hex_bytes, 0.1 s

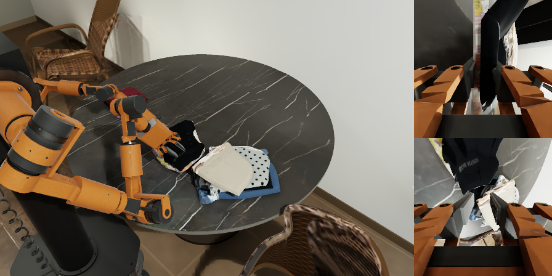R -107 883 887, 49 83 27, 75 -56 36, 29. L -151 980 1052, 77 53 -36, 38 -83 -41, 17. Camera 1053, 0 68 74, 100 0 0

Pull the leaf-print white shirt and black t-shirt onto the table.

8067FD7FD80E7F582393A7FE7CA7CF7E67F67FAFFF
